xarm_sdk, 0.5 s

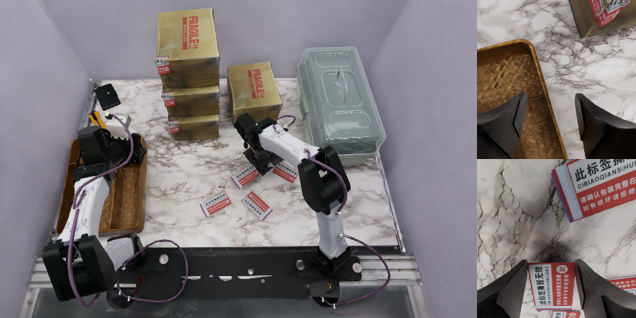R 327 -81 37, 17 -22 -96, -78 -62 0, 52. L 323 333 143, 81 -18 -56, -16 -98 8, 53. Camera -133 -19 982, 46 1 -89, 4 -100 1
right.set_servo_cartesian([327.0, -80.5, 36.7, 179.8, -16.4, -51.5])
right.set_gripper_position(536)
left.set_servo_cartesian([322.6, 333.0, 143.2, 172.0, -55.9, -2.6])
left.set_gripper_position(553)

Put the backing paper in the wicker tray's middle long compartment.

right.set_servo_cartesian([349.0, -56.3, 98.1, 198.2, -15.4, -50.0])
right.set_gripper_position(475)
left.set_servo_cartesian([304.4, 245.1, 154.4, 163.9, -62.0, -2.5])
left.set_gripper_position(554)
